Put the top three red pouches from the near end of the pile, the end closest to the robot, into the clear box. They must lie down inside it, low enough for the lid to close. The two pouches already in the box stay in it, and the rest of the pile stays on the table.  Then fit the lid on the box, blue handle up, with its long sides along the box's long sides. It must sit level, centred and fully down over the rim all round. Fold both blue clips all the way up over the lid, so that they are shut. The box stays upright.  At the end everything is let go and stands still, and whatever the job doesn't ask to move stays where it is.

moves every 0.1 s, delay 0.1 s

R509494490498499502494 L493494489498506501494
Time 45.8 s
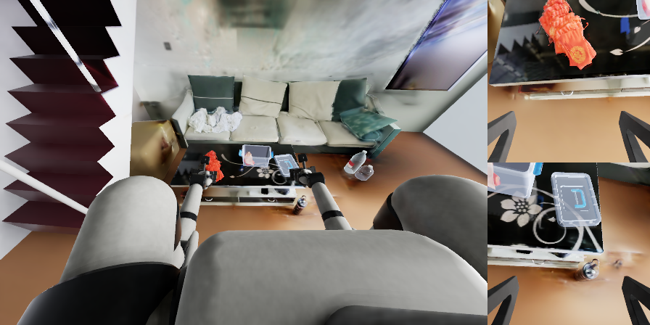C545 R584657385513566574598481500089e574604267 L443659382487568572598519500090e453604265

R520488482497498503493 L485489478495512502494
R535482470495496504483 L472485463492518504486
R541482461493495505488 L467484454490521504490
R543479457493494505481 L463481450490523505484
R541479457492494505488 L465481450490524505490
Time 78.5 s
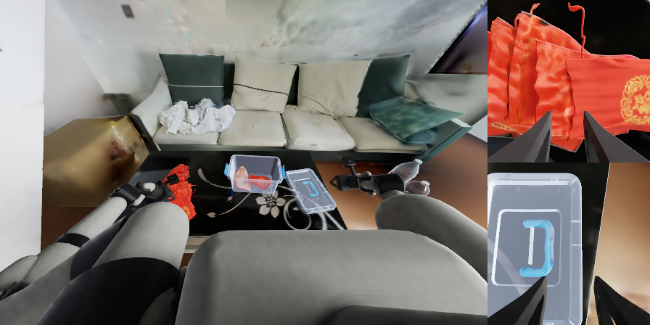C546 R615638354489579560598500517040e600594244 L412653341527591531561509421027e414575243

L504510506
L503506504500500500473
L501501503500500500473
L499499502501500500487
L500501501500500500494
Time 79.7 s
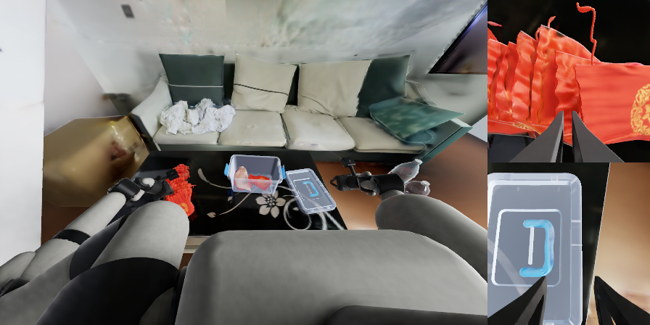C546 R615638354489579560598500517040e600594244 L412646345525591534561512422007e413573244

L504476494
L504490494
L505499496
L504503496
L504502497
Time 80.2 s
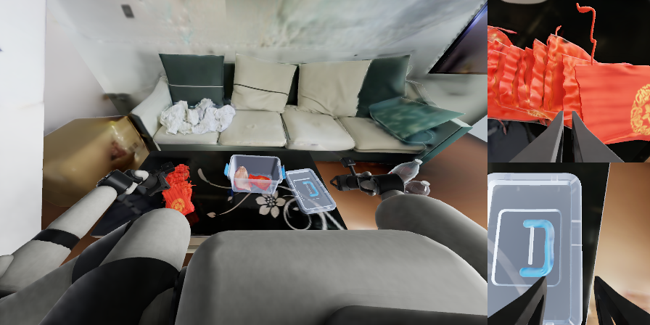C546 R615638354489579560598500517040e600594244 L412637344525591533561512421007e412571241

L504502497
L504502498
L502501499
hold
hold
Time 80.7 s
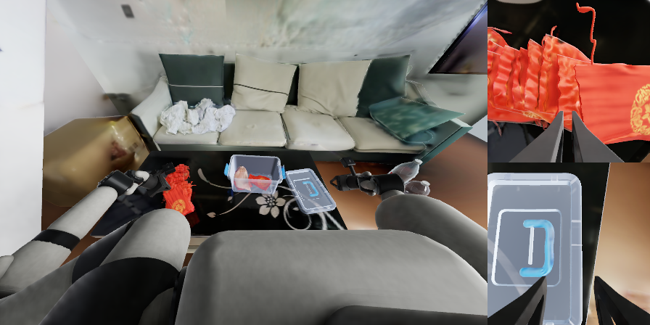C546 R615638354489579560598500517040e600594244 L412637343526591532560510421007e412571241

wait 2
L514494508500498497494
L528487516500496494494
L546477528502494491494
L551470535503492490494
L557467538503492489494
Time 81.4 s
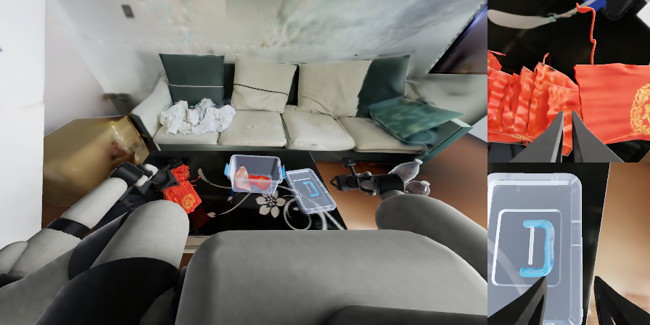C546 R615638354489579560598500517040e600594244 L425633348532589531566502425007e412571247

L556465540503492489494
L559468539503491490494
L562472537503490490494
L567480531503487492494
L570485527503486493494
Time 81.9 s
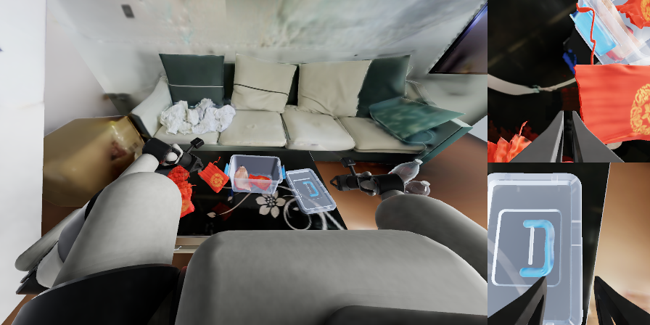C546 R615638354489579560598500517040e600594244 L454620364541583539578491438007e422579263

L574492521502485495494
L574497519501483497494
L575500517500483497494
L575503517499483497494
L563520512495484500494
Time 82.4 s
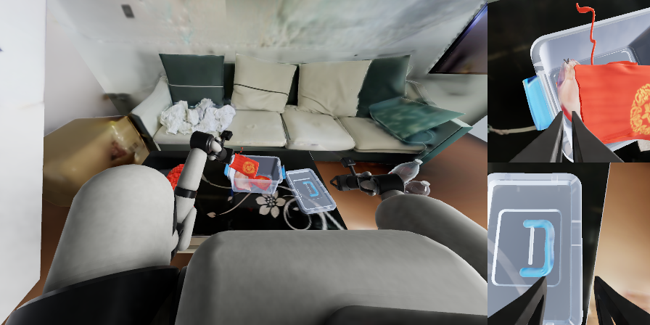C546 R615638354489579560598500517040e600594244 L488618374532580551592487463007e454596277

L556533507492487501494
L534546503488490505494
L521553500486493507494
L512546500488496507494
L507536502492497506494
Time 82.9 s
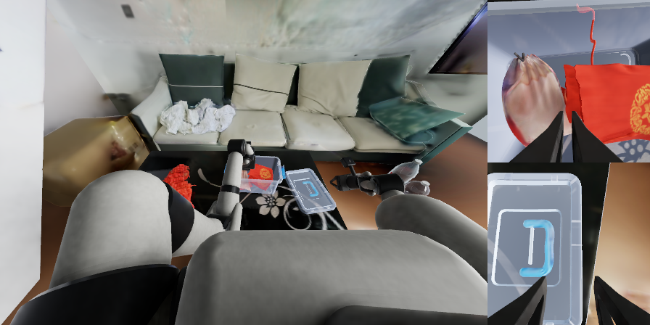C546 R615638354489579560598500517040e600594244 L507639375517591538598489482007e484598282

L503523506497498504494
L502520505
L499520503
L498521502e506501499
L499513502500499501527e507500500
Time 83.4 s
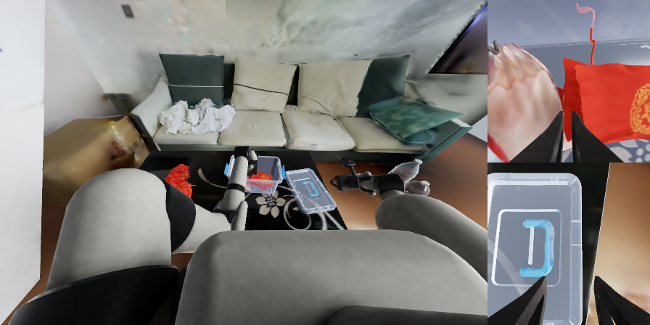C546 R615638354489579560598500517040e600594244 L508651376513593534599492485007e487595285

L502506500500499500527
L504500501500500500521
hold
hold
hold
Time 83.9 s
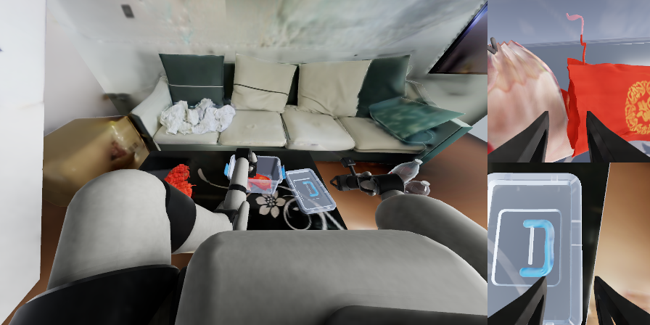C546 R615638354489579560598500517040e600594244 L508654376512594533599492486032e488595285

hold
hold
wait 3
L498484501501500500500
L497467501501501499500
L492448502509505495500
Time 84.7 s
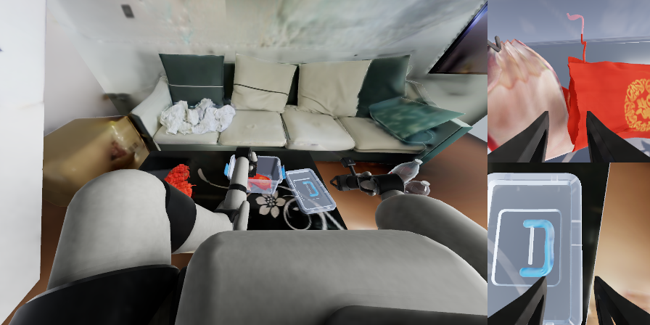C546 R615638354489579560598500517040e600594244 L508650376512594533599493486032e486596284

L488440502516509491500
L464454493515513493500
L448473483510517497500
L434491479505518503500
L427496481503517506500
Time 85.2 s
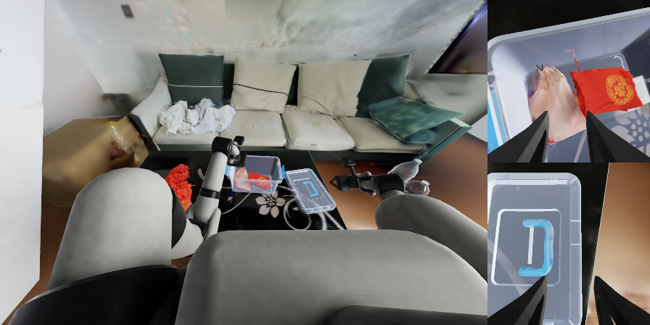C546 R615638354489579560598500517040e600594244 L495626374531582548592487463032e463598277

L427502480501517508500
L428505478500517508500
L429508476499516508500
L430512474499515508500
L434520470498514507500
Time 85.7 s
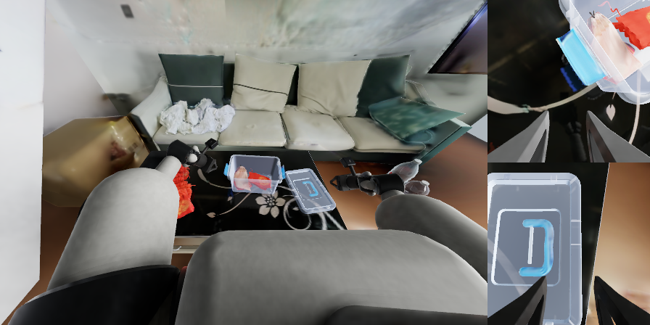C546 R615638354489579560598500517040e600594244 L460625366535584542579498438032e426584265

L436523468497513507500e465466467
L437526467496513507500e473469470
L436526467496512507500
L436525468497512507495
L439527466497512507495
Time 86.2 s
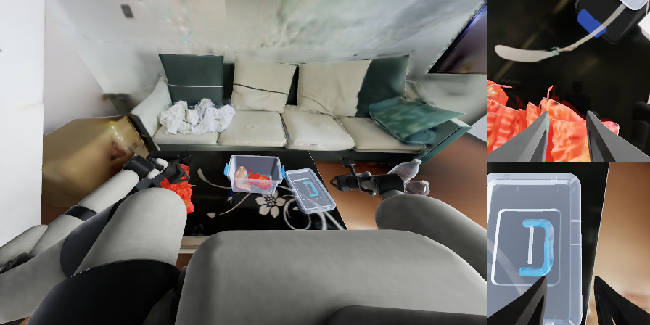C546 R615638354489579560598500517040e600594244 L429632354534587535562507422031e412570251

L450532471496510506500
L462535478496509505500
L486534491497505502500
L501527504
L508512509
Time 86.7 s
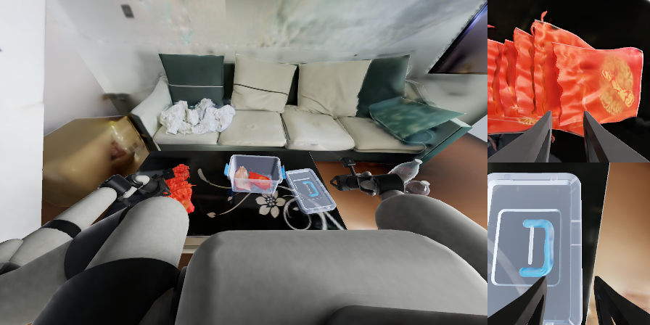C546 R615638354489579560598500518040e600594244 L410648344531592526551507414027e411568248

L503501507
L498498502
L498499501
hold
hold
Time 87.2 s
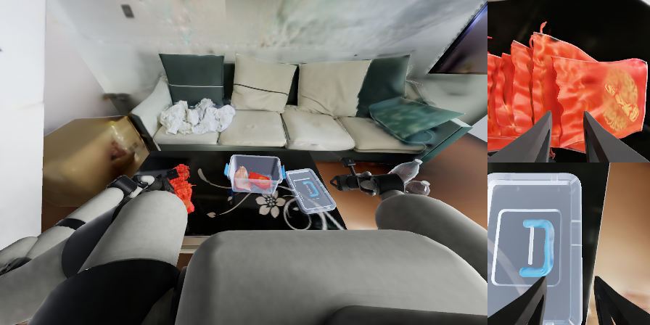C546 R615638354489579560598500517040e600594244 L412649346532591527551508414027e412570250

hold
L501507502500501502500
L502512505501501503500
L505514505
L507513504
L505512504
L506511505
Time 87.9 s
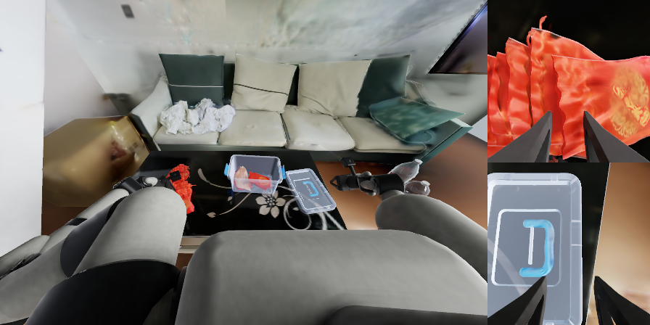C546 R615638354489579560598500517040e600594244 L412654348529592527549510414027e413572252

L504508503500501499473
L504504501500501499473
L502501501500500499487
L502501500500500500494
L502502500500500500494
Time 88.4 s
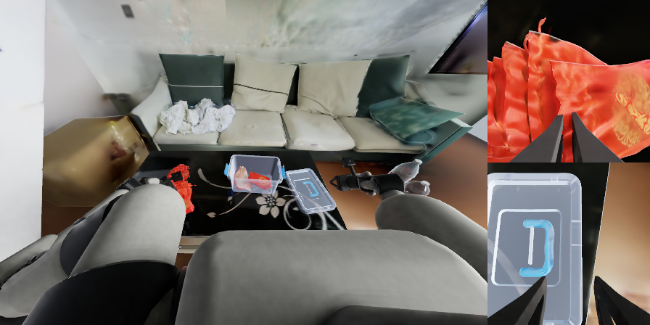C546 R615638354489579560598500517040e600594244 L413656349529591528549511414007e414573253

L502503499500500499494
L501492499
L502481500
L500469500
L498463499
L499467496
L501475494
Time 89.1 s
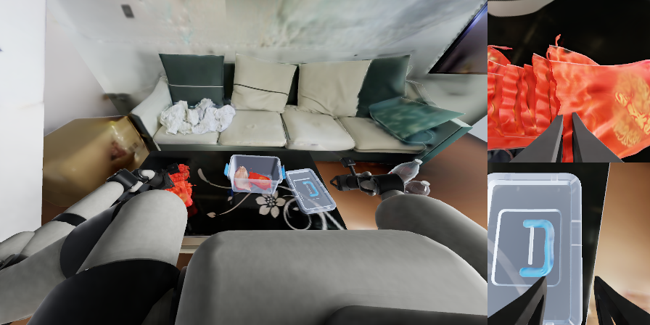C546 R615638354489579560598500517040e600594244 L412640351529591531550513414007e411567251

L502491493
L502501494
L502505495
L503504496
L503502498
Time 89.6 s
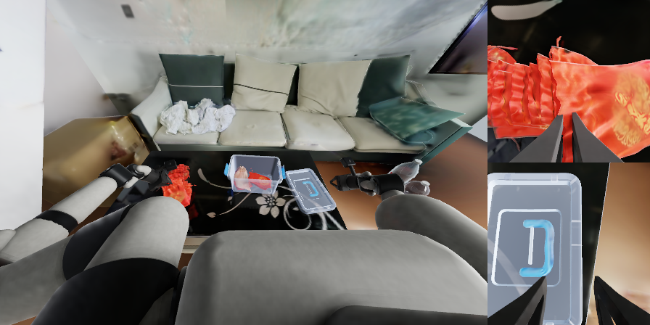C546 R615638354489579560598500517040e600594244 L412637349529591529549512414007e409564249

L503502498
L501502499
L501502499
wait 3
L515494506499497497494
L530487513499493494494
L548475524501490491494
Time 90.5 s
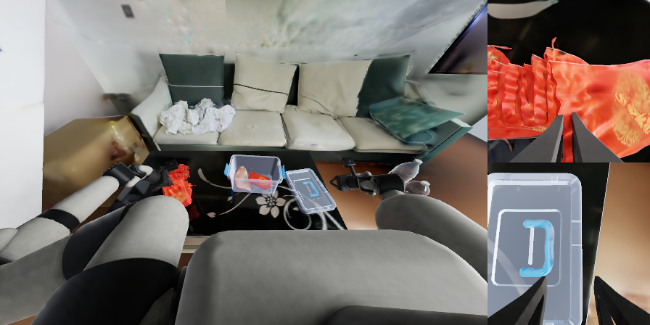C546 R615638354489579560598500517040e600594244 L418636349532591527554506416007e410565251

L555468531502488489494
L560466534503487488494
L560466535503486488494
L563469533503486489494
L566473530502486490494
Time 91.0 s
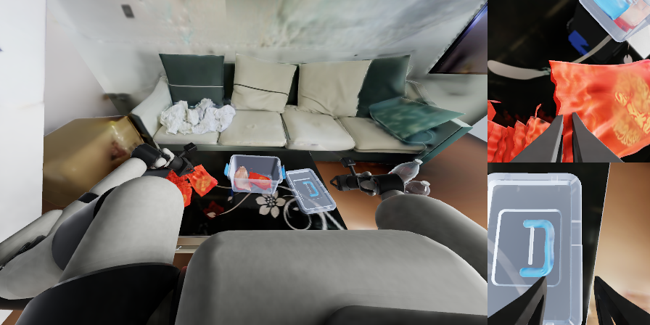C546 R615638354489579560598500517040e600594244 L444624361540585534571495430007e416572260

L570481526502485492494
L572487523502484494494
L575493518502484496494
L574496516502484497494
L574498515501484497494
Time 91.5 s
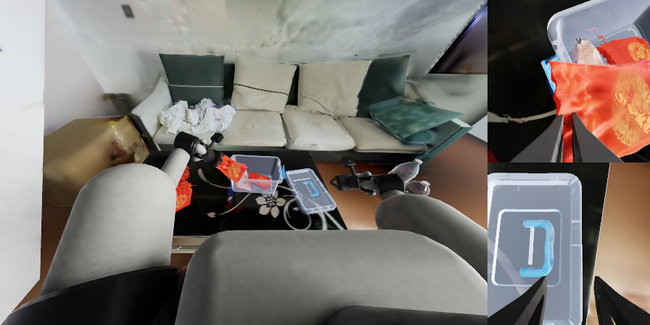C546 R615638354489579560598500517040e600594244 L477619370536581545587488452007e440590274

L574502514500484497494
L566517510496485499494
L558526507493486501494
L537541504488488505494
L525550501486491507494
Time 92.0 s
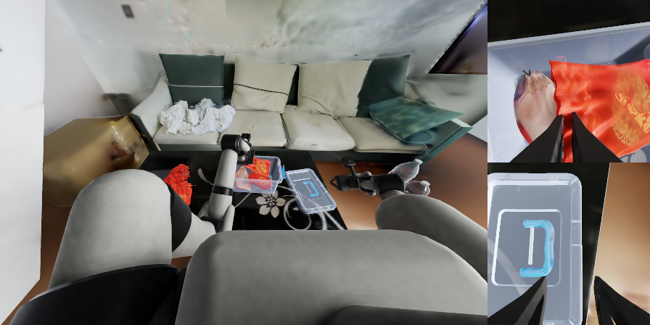C546 R615638354489579560598500517040e600594244 L508626375523585547596487476007e479599281

L513545501488494507494
L506538502490496506494
L501527504495497504494
L500519505e511496503
L497519504e509500499
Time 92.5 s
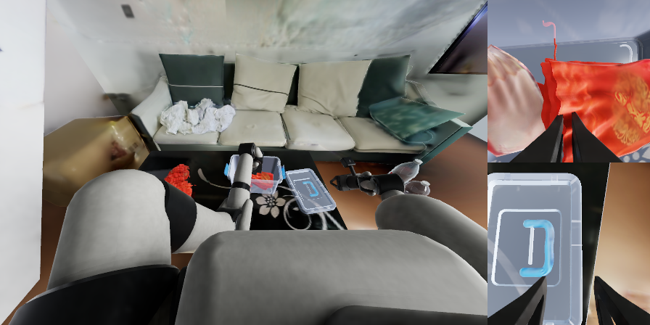C546 R615638354489579560598500517040e600594244 L514646375512594533598493484007e491594285

L501522500
L501517498499500500528
L498507500499499500528
L498501502500499500521
L498500503
